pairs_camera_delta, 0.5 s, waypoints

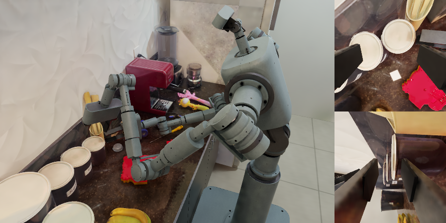R -297 127 1298, -86 28 -42, 0 82 57, 37. L -321 87 1167, -39 66 64, 74 -19 64, 88. Camera 948, 0 -83 -56

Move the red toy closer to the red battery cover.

R: position x=+110 y=-68 z=+29 rotation rx=-11.9 ry=+1.0 rz=+3.6 grip=+12 | L: position x=+0 y=+0 z=+0 grip=-1
